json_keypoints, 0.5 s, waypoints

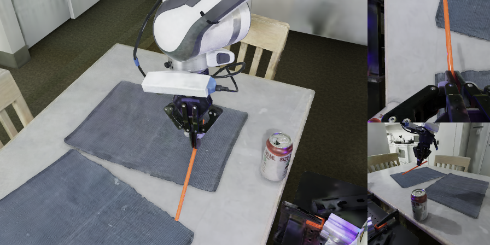R 419 -81 180, -19 26 -95, 98 0 -20, 7. Camera 190 504 798, 30 -68 -67, -92 -40 0
{"arm": {"points": [441.7, -111.7, 293.9, 405.6, -81.1, 182.8, 431.9, -81.0, 177.5]}}

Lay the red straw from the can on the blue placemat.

{"arm": {"points": [542.8, -26.3, 166.6, 511.9, 45.0, 74.6, 531.4, 49.5, 73.8]}}
